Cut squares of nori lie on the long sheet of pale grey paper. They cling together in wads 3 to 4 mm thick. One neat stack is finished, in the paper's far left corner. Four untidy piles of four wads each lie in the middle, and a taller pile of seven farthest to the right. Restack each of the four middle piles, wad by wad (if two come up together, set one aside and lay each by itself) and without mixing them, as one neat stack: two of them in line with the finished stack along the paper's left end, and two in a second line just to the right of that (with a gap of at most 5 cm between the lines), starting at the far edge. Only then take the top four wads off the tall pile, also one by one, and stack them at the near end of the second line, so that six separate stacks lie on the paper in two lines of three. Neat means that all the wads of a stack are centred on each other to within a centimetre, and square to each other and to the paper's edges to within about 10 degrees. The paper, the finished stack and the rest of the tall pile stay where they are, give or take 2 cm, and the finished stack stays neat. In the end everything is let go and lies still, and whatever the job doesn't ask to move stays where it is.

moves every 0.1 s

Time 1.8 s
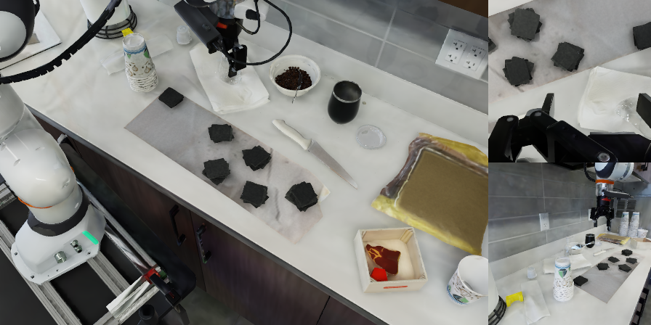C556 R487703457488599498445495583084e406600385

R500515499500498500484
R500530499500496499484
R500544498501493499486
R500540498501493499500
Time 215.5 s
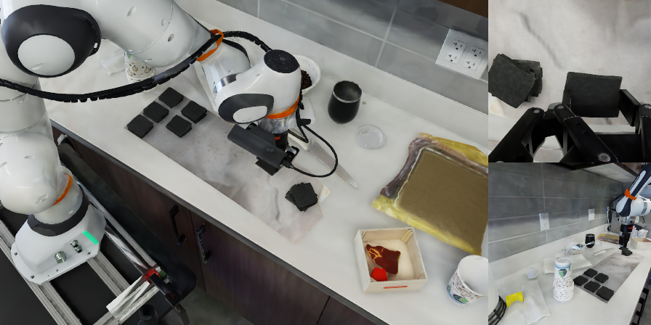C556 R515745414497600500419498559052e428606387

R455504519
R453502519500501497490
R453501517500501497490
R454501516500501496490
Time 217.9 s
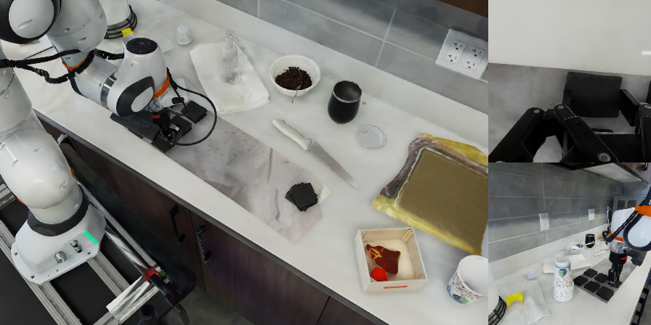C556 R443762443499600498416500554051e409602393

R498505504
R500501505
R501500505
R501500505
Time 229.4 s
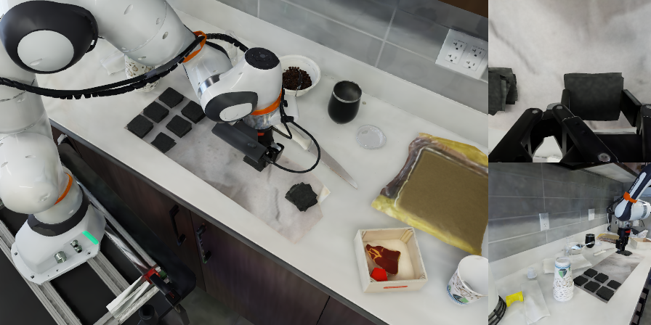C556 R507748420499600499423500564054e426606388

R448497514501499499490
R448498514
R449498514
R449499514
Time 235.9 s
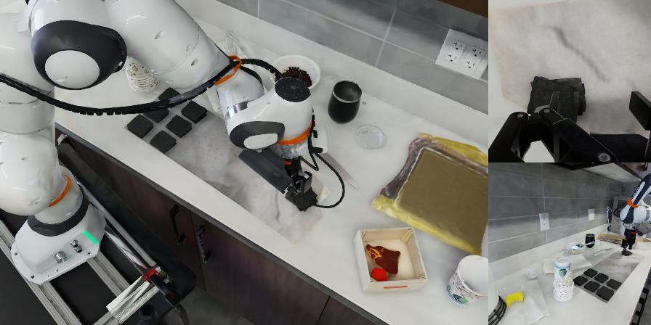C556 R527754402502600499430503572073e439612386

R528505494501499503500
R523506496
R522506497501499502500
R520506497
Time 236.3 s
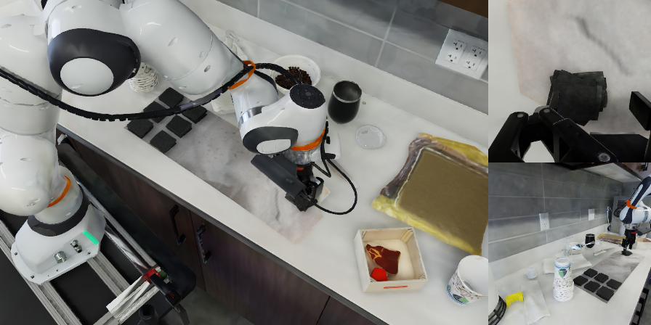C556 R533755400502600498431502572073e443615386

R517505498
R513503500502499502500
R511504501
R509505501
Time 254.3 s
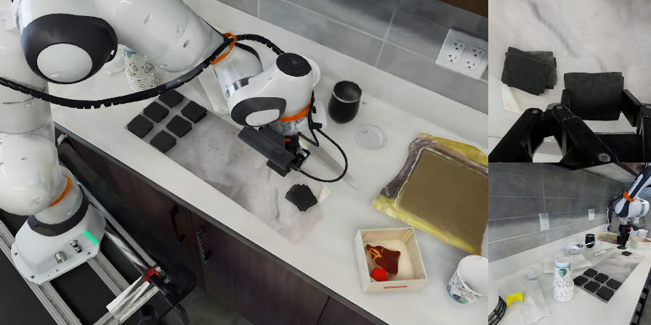C556 R524746414499600501425499566054e434609386

R493498495
R497497497
R500497498
R502498499
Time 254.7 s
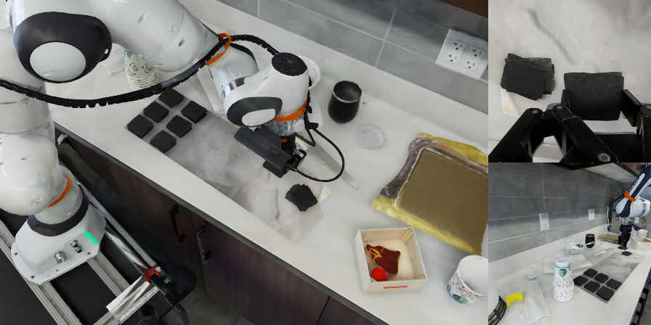C556 R521745413499600500424500565054e432608386

R503500500
R503501501
R502502502
R501502502
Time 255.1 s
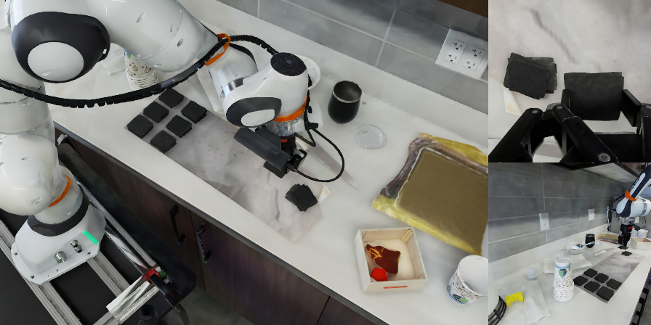C556 R522745412500600500424500565054e432608386

R501502502
R501502502
R501501501
R501501501
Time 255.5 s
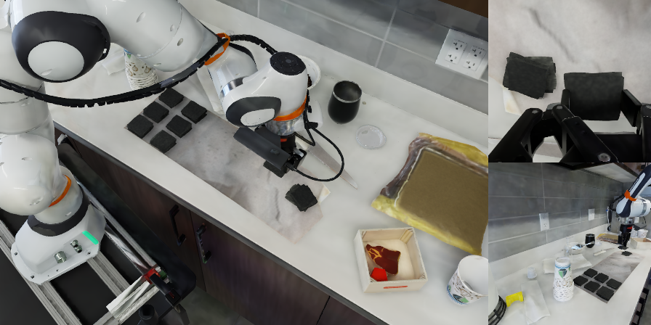C556 R522745413500600500424500565054e432608386

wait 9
R489501506
R475503511
R463504515
R453504516500499500490
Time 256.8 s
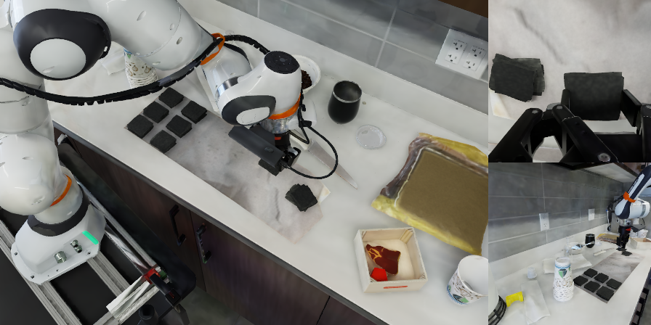C556 R517747416500600499425500566054e431608387

R448500515
R446497514
R446496514501499499490
R446496513
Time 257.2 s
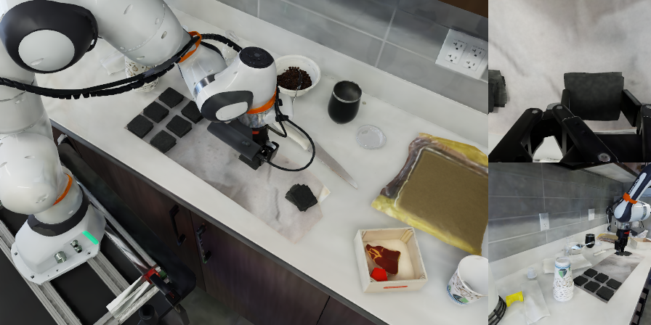C556 R504749422499600499424500565054e426605388

R446496513500498499490
R446497512
R447497512
R448497512
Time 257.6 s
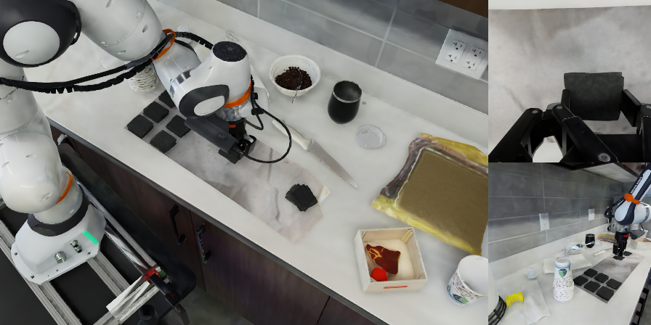C556 R491750428499600499423500564054e419603388

R448497511
R449497511501499499490
R449498511
R449498511
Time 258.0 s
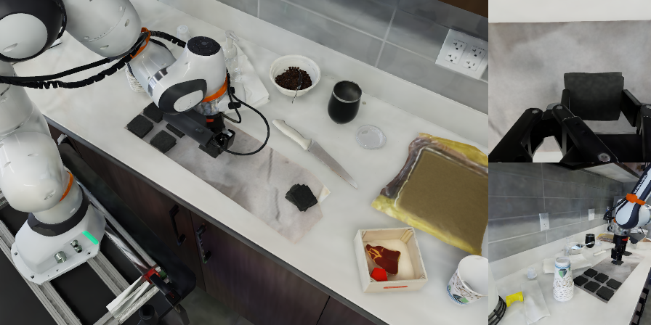C556 R478752433499600499422500562054e414602388

R449498512
R449498512501500499490
R449499511
R450500511
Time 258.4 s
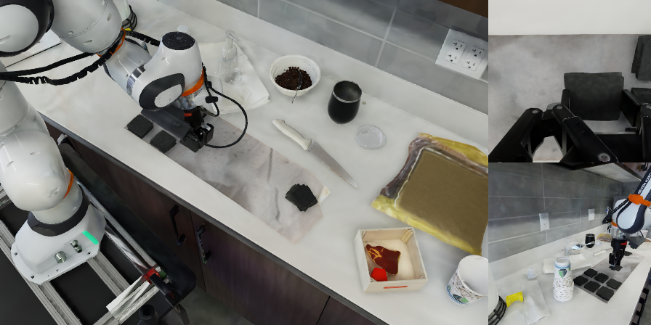C556 R464753438500600499421500561054e408601388

R450503510
R451506510501500500490
R453510509
R456512508
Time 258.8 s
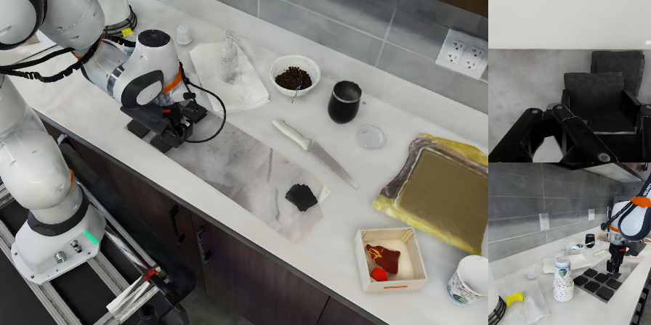C556 R451755443500600500420500560054e405600389

R467515505
R477517501
R487514498
R493510496
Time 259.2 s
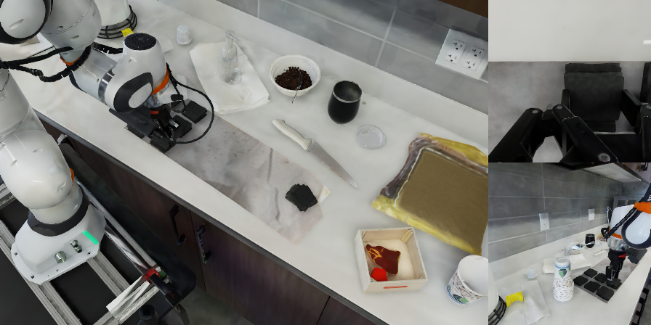C556 R444759445500600500421500561054e406601392

R496506496
R498502496
R498501496
R499500496
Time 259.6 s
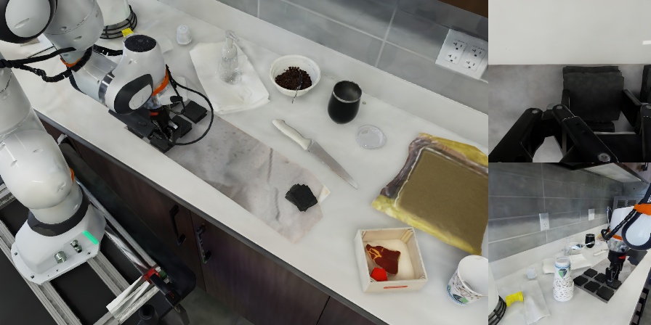C556 R443760445500600500421500561054e408601393

R499500496
R500500496
R500499497
R500499498
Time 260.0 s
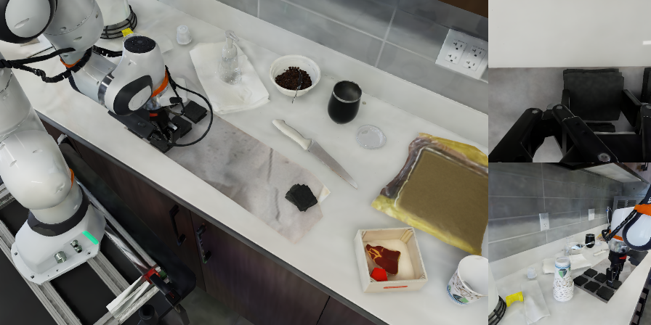C556 R443760444499600500421500561054e408601393

hold
hold
R500500499500499499514
R500500499500499499512
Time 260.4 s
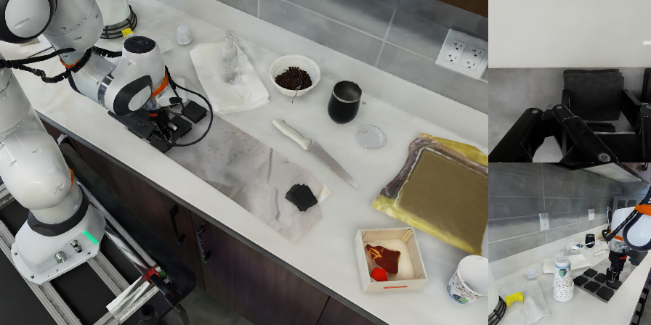C556 R443760444500600500421500561056e407601392

R500495499500500500514
R501490500500500500508
R504474509500500500518
R506460517499499500517
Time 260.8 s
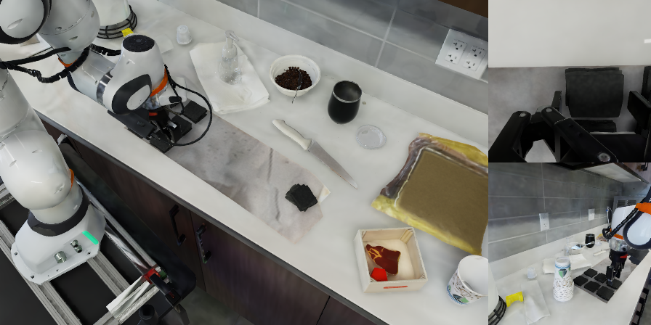C556 R444758444500600500422500562074e404601390

R508449525499498500515
R508442532500498501506
R507441534
R505441534501497502500
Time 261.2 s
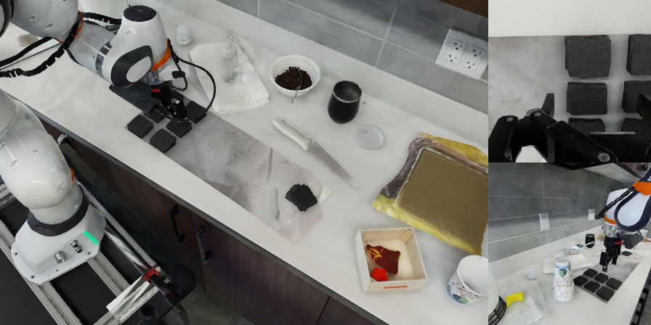C556 R448743451503600499422503563084e394599384

R504443534501497503500
R503444534500497503500
R503444534500497504500
R503445535500498504500
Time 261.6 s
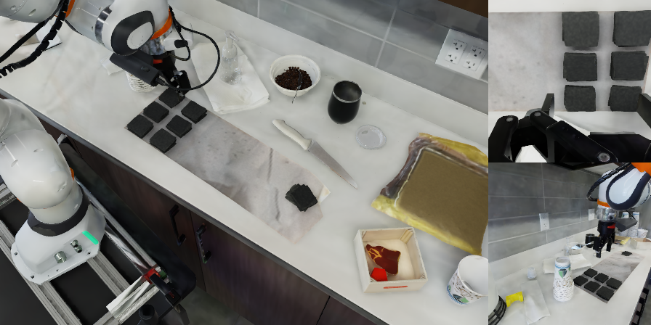C556 R452727459504600499421504562084e388599379

R500461528501498504500
R497477520501498504500
R494490512500498505500
R492496508500498505500
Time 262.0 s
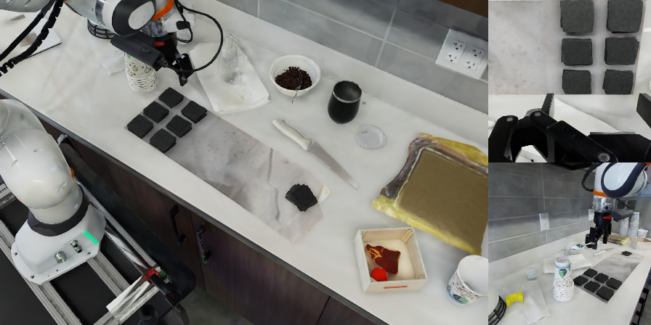C556 R453720463504600500421504561084e387599378

R492497508500498505500
R493497509500498505500
R494498508501499504500
R497499507501499503500
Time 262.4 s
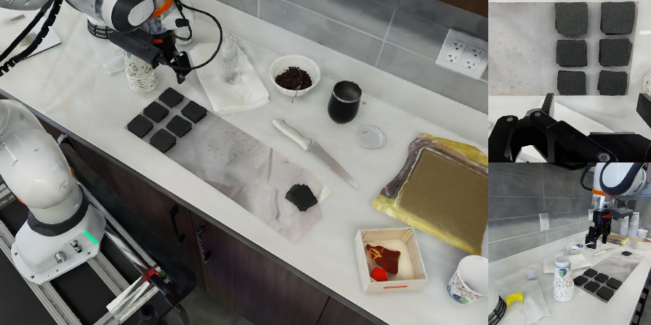C556 R451719464502600500421501561084e387599378

R499501504
R500502502
hold
hold
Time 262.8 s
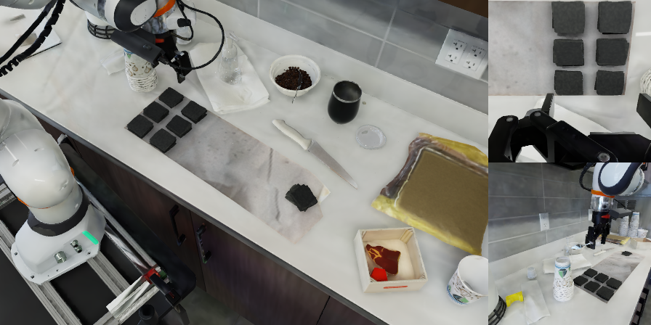C556 R451719465500600500420500560084e389599379

hold
hold
hold
hold
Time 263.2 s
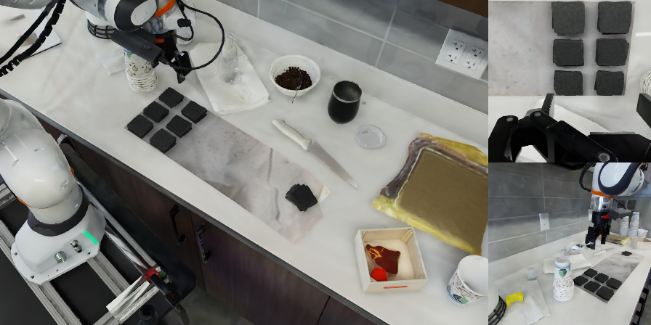C556 R451719465500600500420500560084e389599379

hold
hold
hold
hold
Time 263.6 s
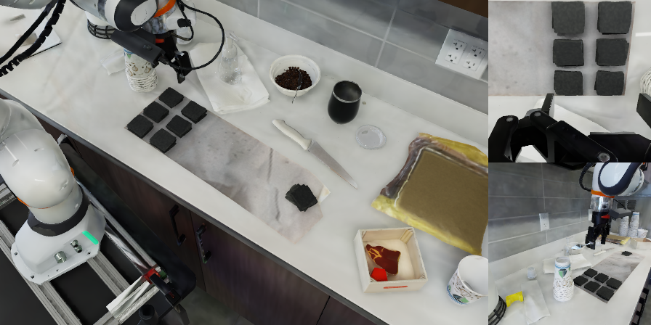C556 R451719465500600500420500560084e389599379

hold
hold
hold
hold
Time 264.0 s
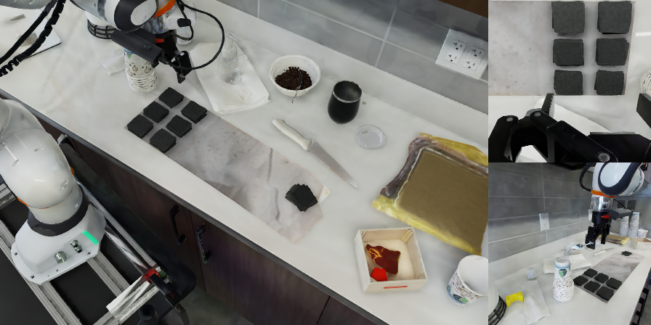C556 R451719465500600500420500560084e389599379

done
